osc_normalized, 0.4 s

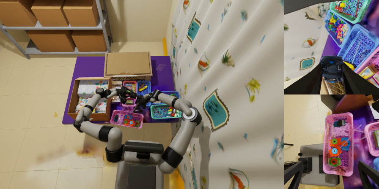R 352 79 244, -23 60 -77, 95 -4 -31, 89. L 478 128 225, 23 -85 -46, -36 37 -86, 31. Camera -118 8 1329, 48 2 -88, 9 -100 2

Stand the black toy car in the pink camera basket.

[0.400, 0.301, 0.386, 0.593, 0.357, -0.222, -1.00, -0.106, 0.307, 0.381, -0.660, 0.190, 0.314, 0.47]
